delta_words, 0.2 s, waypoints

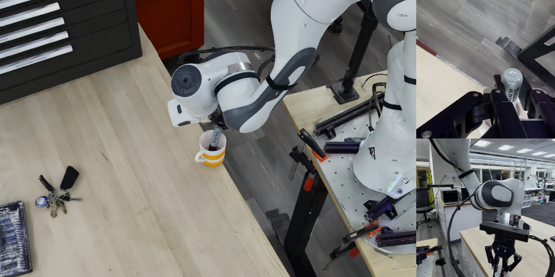R 34 1095 822, 23 90 37, 84 0 -54, 21. Camera 1207, 0 82 58, 100 0 0

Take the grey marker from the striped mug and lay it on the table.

R right 2 up 9 away 2 tipaway 0 close 21
